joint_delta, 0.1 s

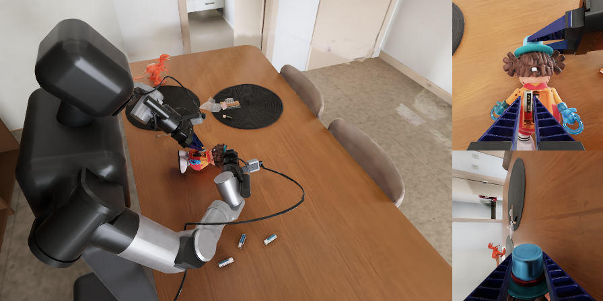R joints -46 -15 49 -65 -99 20 -78, 455 170 69, 44 83 -34, 1 -38 -92, 46. L joints 3 69 -20 -140 27 55 48, 343 230 102, 62 -23 -75, -34 -94 0, 21. Camera 147 -581 931, 24 65 -72, 93 -36 -1

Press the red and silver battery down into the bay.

R500500500500500500500492 L397510482508602597502500
